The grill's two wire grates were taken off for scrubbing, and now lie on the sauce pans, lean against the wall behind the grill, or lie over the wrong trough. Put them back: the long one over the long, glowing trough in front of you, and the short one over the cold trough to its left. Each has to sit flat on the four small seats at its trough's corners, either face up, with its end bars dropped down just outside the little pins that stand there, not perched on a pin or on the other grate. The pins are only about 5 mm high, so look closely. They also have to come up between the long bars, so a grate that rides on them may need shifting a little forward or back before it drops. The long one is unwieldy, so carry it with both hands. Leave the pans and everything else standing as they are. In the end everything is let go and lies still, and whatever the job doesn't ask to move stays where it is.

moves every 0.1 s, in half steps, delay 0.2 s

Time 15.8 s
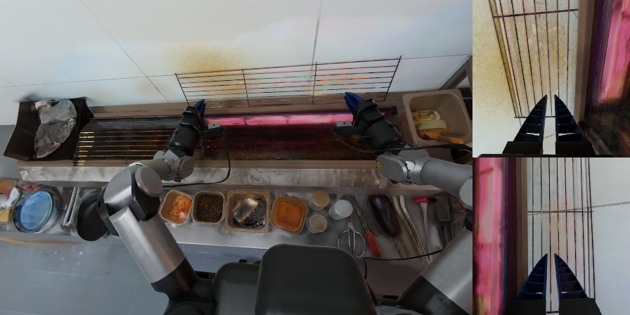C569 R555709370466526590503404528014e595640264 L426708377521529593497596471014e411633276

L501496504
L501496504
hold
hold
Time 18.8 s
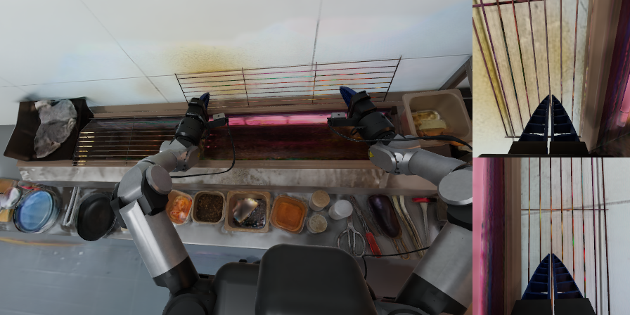C569 R553712379466526590502404528004e590646268 L429711387521528594497596472004e413640279

R495400506509500502497 L495402506508500500497e472450471
R493394504 L493396504e470442463
R492408481488500502497 L492410481487500500497
R493434456470500503497 L494436458469500501497
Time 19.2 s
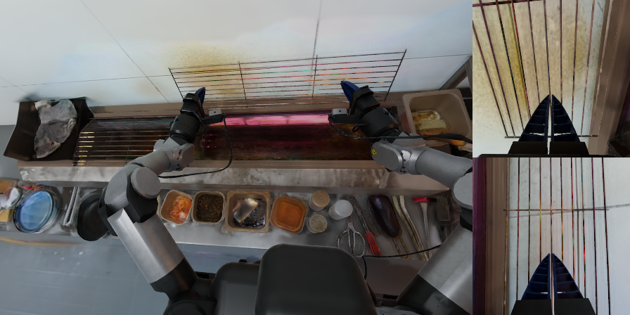C569 R551699378466523591502403525004e592638265 L428698386521525594497597475004e410632275

R493466437457500503497 L493472442459500502497
R492482433455500503497 L493490437454500501497
R494496431452500502497 L494506433451500502497
R497498434452500502497 L495506437452500502497
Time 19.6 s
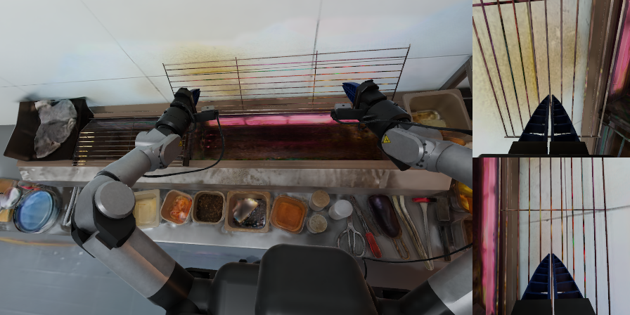C569 R550692370466542584504411546004e594623259 L427691378520545587496589455004e405619265

R496502439452500502497 L494508439452500502497
R498504444452500502497 L497510442452500502497
R499510448452500502497 L499516448452500502497
R502518451452500502497 L500522452451500504497
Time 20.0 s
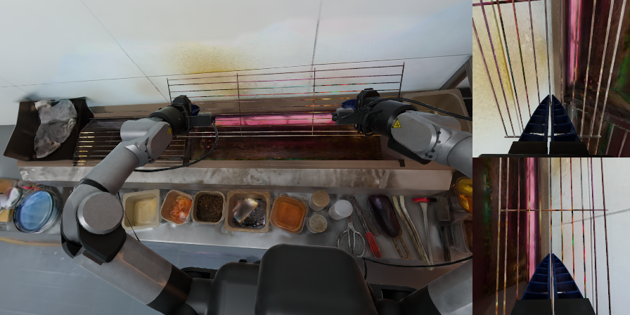C569 R548697352464572559506439579004e587610255 L425696361519578559495561421004e405614261

R501528454451500502497 L501530454451500504497
R502536458451500502497 L499536456451500504497
R504540463454502501497 L501540462453500504497
R507542467457502503497 L506542465457500503497
